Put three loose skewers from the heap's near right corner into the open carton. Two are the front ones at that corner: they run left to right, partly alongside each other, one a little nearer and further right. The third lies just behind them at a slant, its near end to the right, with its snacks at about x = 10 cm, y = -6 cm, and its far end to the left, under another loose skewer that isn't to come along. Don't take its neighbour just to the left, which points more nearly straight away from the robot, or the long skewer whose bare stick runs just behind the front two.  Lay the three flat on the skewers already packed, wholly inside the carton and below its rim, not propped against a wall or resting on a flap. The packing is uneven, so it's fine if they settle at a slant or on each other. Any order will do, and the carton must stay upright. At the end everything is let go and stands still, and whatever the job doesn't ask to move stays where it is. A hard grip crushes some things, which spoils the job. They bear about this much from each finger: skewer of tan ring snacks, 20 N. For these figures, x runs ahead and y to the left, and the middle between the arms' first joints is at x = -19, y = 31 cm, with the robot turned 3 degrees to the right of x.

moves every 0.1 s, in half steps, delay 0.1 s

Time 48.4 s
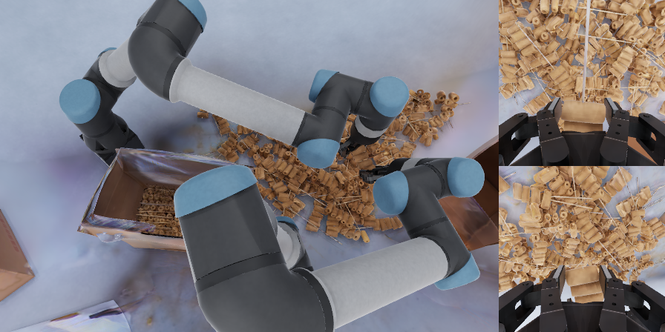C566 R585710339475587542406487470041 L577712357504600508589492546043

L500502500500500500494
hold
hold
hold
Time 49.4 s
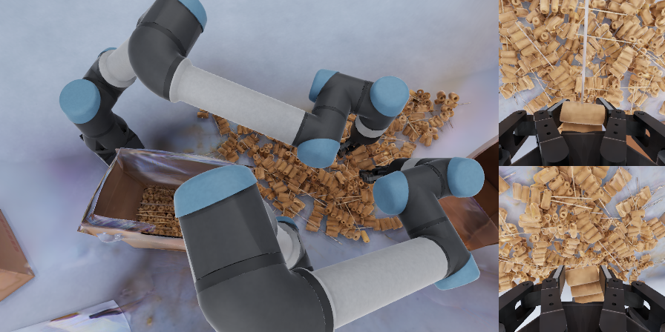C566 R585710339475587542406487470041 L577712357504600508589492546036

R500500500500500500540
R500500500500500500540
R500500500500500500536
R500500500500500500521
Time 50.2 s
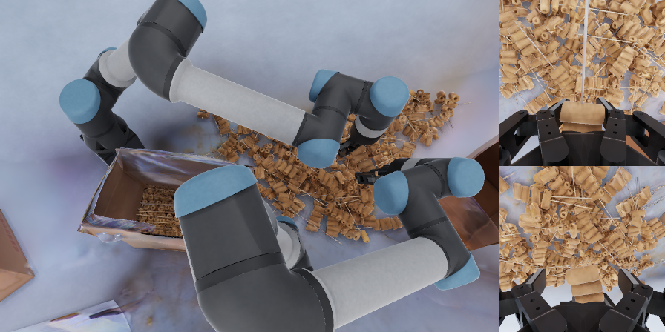C566 R585710339475587542406487470085 L577713357504600508589492546036

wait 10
R500514494499502501500
R501554480490510504500
R500610459476524506500
R494668432461538508500
R480712404450552511500
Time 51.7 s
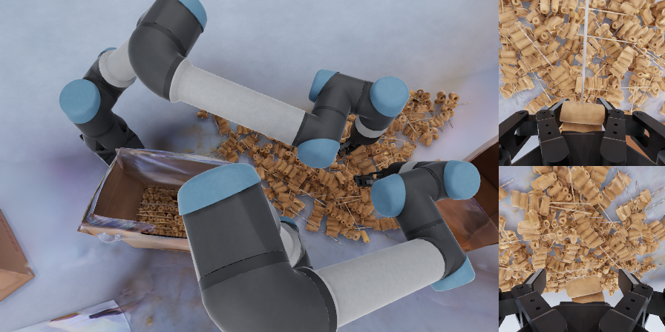C566 R585721334476590537404483479085 L577713357504600508589492546036

R463732382442562510500
R463682404453550508500
R449672395453554505500
R438652394456552502500
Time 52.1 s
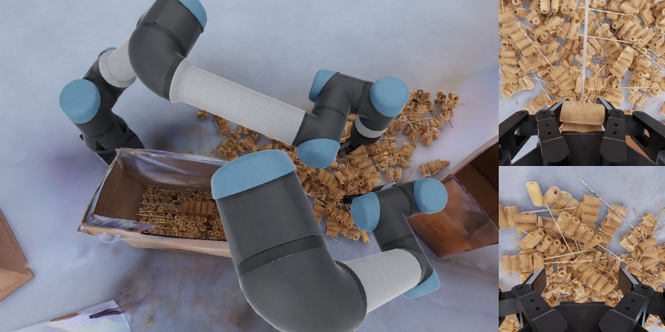C566 R582743323479595524402478503085 L577713357504600508589492546036

R434634395457550501500
R440604411465542500500
R456568437475528499500
R472540461486518499500
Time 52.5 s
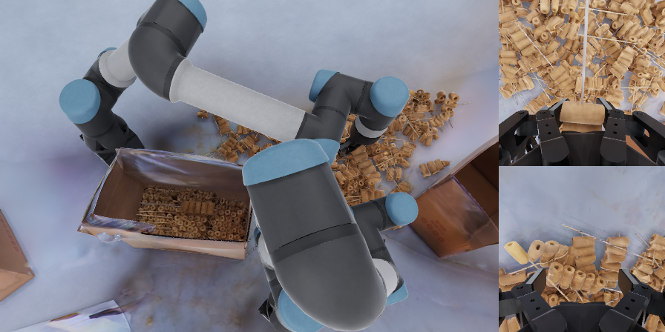C566 R575758312483598511405480525085 L577713357504600508589492546036

R484520480492510500500
R493510490496504501500
R496506496
R497504497
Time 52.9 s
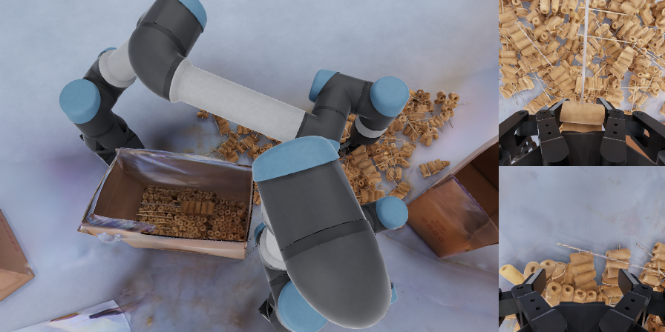C566 R573761310483598509406481529085 L577713357504600508589492546036

hold
hold
hold
hold
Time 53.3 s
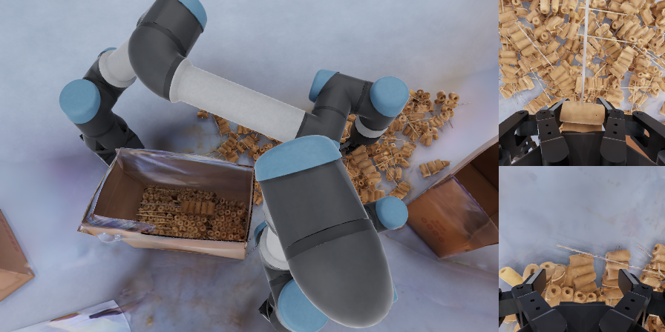C566 R573761309483598508406481529085 L577713357504600508589492546036

hold
L496496496
L485488484500496500500
L467478467497492500500
L444462448496484501500
L420448427496478501500
L392434409494472503500
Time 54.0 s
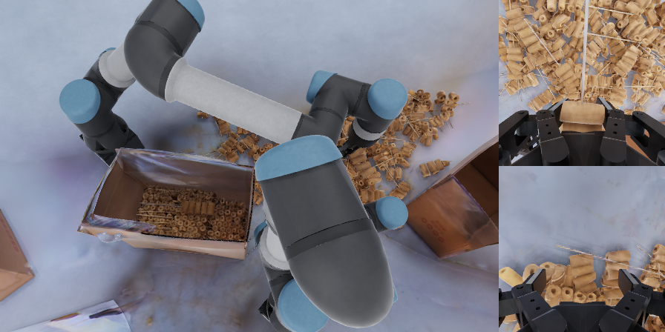C566 R573761309483598508406481529085 L571709351503600508586493551036

L366424395494466503500
L339418387493460504500
L317414383493456504500
L295412387493452507500
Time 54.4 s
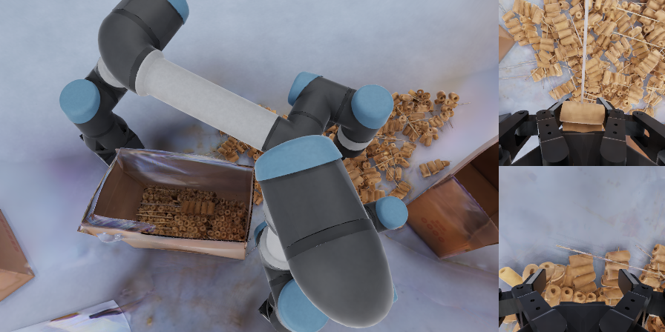C566 R573761309483598508406481529085 L556701339501600506579495562036

L277414393493448507500
L323434423495460507500
L312440431495458507500
L302444441497456508500
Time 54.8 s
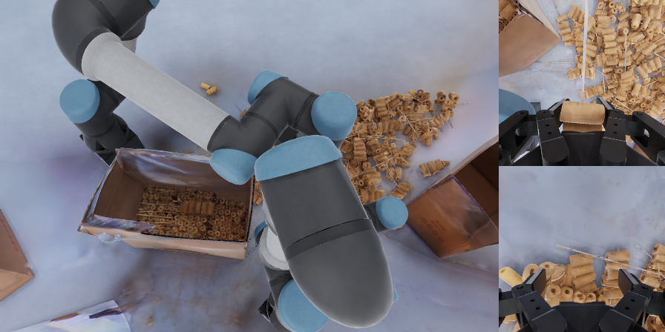C566 R573761309483598509406481529085 L533692327498600503565499576036

L277446447498452510500
L260450457500448511500
L252456470501446510500
L254466484502446511500
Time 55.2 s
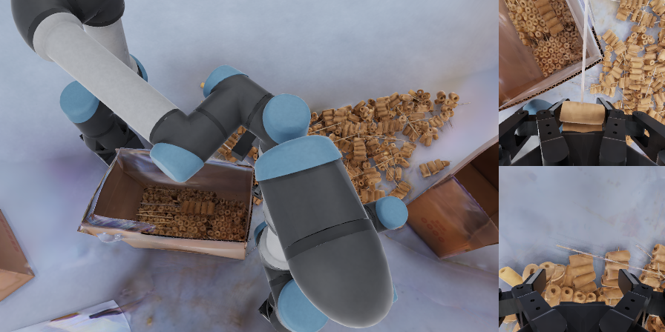C566 R573761309483598509406481529085 L506685320493600501549502587036

L265476499504446510500
L279486510504450510500
L297494521507452510500
L318500526507458510500
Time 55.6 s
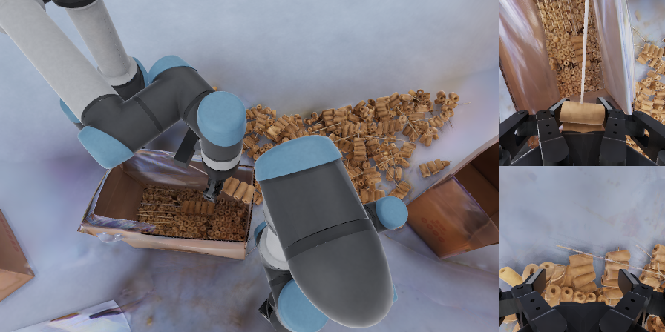C566 R573761309483598509406481529085 L476682320489599501526502597036

L340506530505462509500
L367508530507468507500
L395510528505474506500
L424508524504482504500
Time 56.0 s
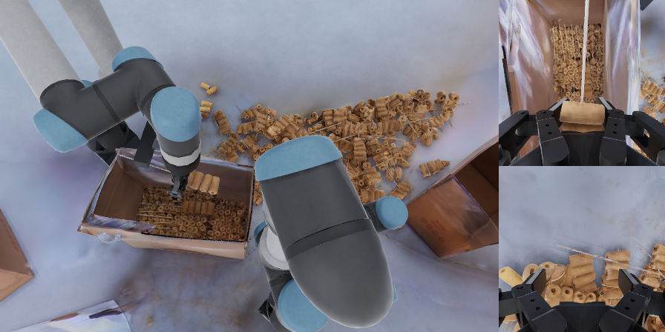C566 R573761309483598509406481529085 L459683323485599502512500599036

L453506516503488503500
L471504510501494501500
L484502506
L491502505
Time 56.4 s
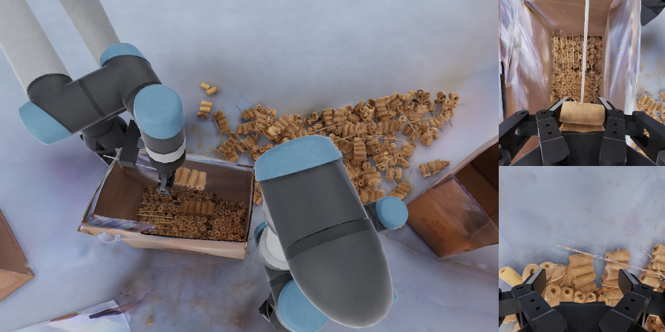C566 R573761309483598509406481529085 L455684324484599502509499600036

L496502504
L496500504
L497500503
hold
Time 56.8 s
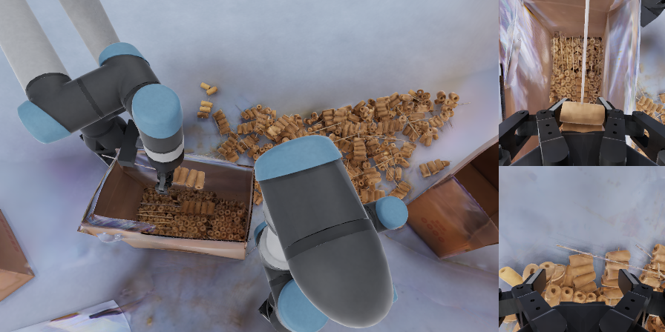C566 R573761309483598509406481529085 L454684325484599502508499600036

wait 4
L503510494
L509538481499498501500
L516580461496498501500
L521628443493496504500
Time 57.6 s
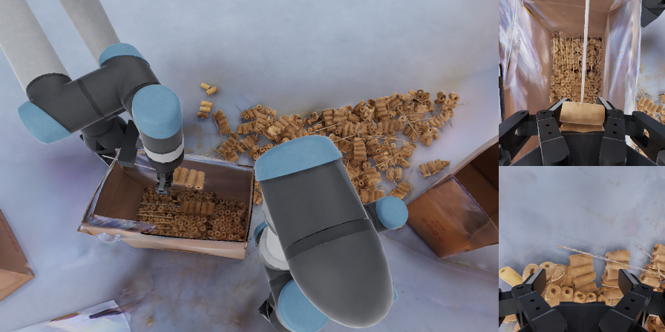C566 R573761309483598509406481529085 L455688323484599501508500600036

L524672432491496505500
L520708430490494507500
L514730438488494508500
L504738451488494508500
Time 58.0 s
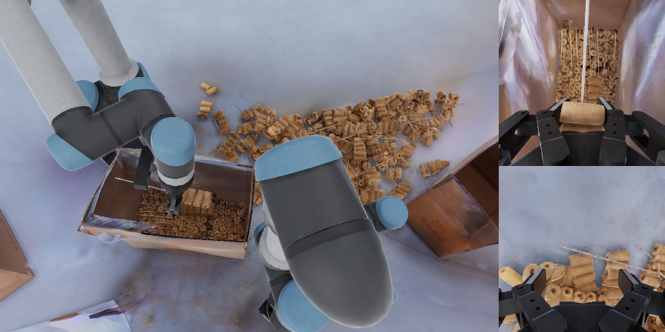C566 R573761309483598509406481529085 L457707315482598498506504600036

L494732467487494507500
L487710482490494507500
L482676495491496505500
L486630502493496504500
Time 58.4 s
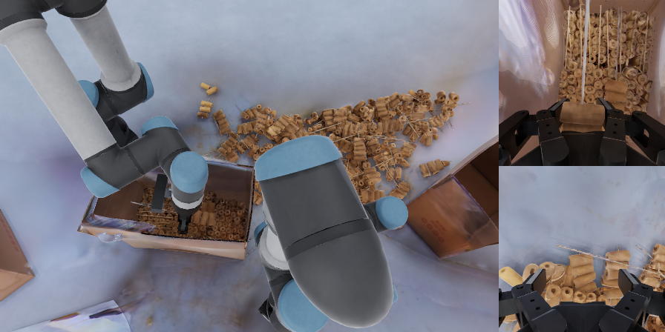C566 R573761309483598509406481529085 L456734311479597492504509600036

L490586504
L496550504
L498526504
L500514503
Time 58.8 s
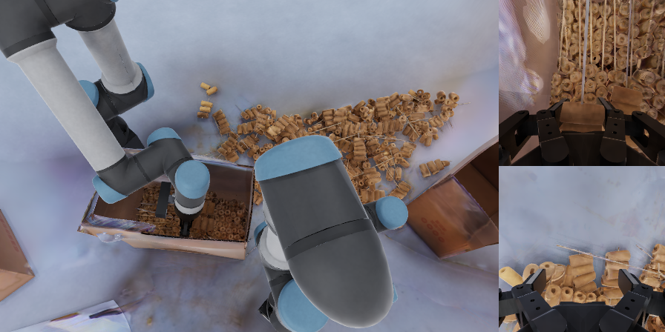C566 R573761309483598509406481529085 L455744311478597490503511599036

L501508501
L501504501
L503504500
L501502501
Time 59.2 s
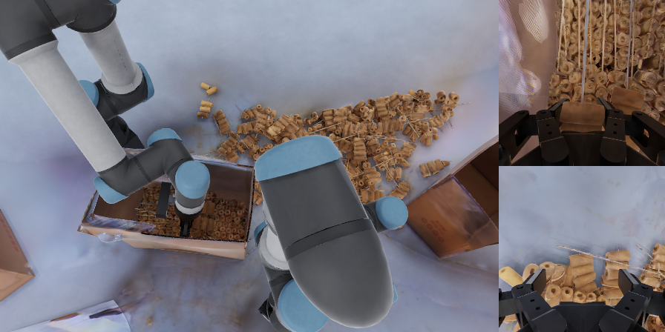C566 R573761309483598509406481529085 L455744311478597490503511599036

hold
hold
R500500500500500500467 L500498500500500500513
R500500500500500500467 L500498500500500500513
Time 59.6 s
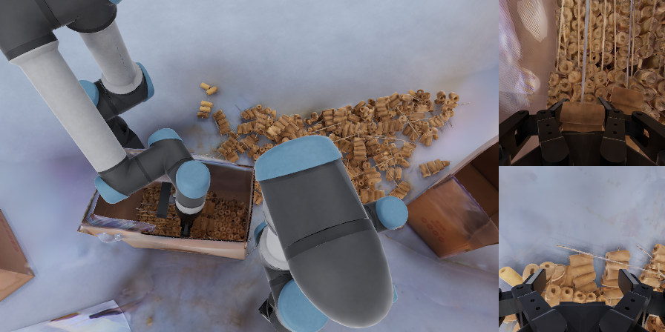C566 R573761309483598509406481529085 L455745312478597490503511599036

R500500500500500500467 L500498500500500500513
L500498500500500500513
R500500500500500500476
R500500500500500500491
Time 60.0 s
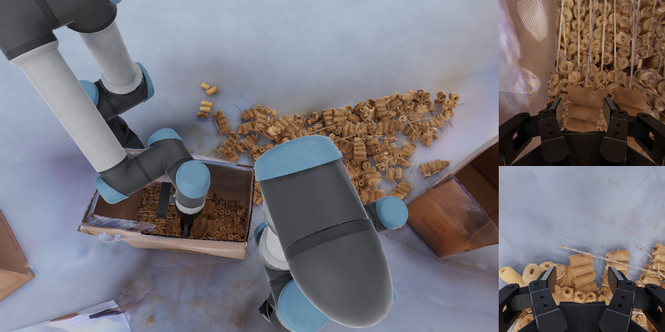C566 R573761309483598509406481529052 L455745312478597490503511599049

hold
hold
hold
hold
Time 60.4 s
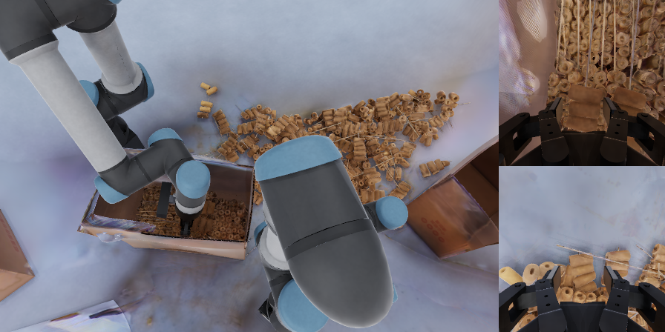C566 R573761309483598509406481529051 L455745312478597490503511599049

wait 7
L501494499
L506474497501502499500
L512442495504502499500
L516404496506502497500
L518366499509504498500
